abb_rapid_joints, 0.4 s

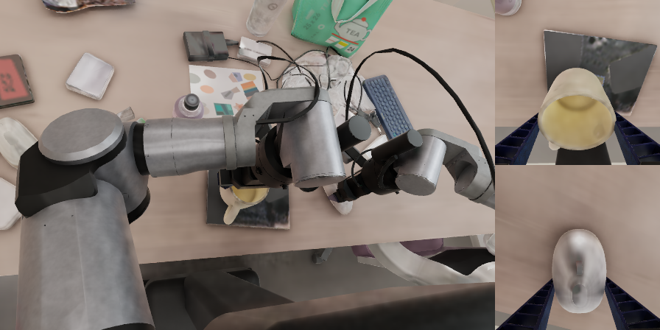R joints -40 -75 61 -117 -65 70 -60, 251 -300 25, 0 1 -100, 42 -91 -1, 65. L joints -64 25 -57 -109 63 104 0, 259 2 115, 0 -1 -100, 3 -100 1, 92. Camera 154 202 702, 23 -32 -92, -7 -95 31
T_ROB_R: MoveAbsJ [-40.4,-74.9,61.0,-116.5,-65.1,69.7,-60.5], vmax, fine, tool0;
T_ROB_R: g_MoveTo 64.9;
T_ROB_L: MoveAbsJ [-63.9,25.1,-57.3,-108.9,63.0,104.5,-0.1], vmax, fine, tool0;
T_ROB_L: g_MoveTo 91.8;

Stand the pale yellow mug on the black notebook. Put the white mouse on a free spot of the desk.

T_ROB_R: MoveAbsJ [-39.8,-74.2,61.2,-115.7,-64.0,69.3,-60.5], vmax, fine, tool0;
T_ROB_R: g_MoveTo 92.1;
T_ROB_L: MoveAbsJ [-66.6,21.8,-63.8,-100.9,62.2,97.5,1.8], vmax, fine, tool0;
T_ROB_L: g_MoveTo 51.1;
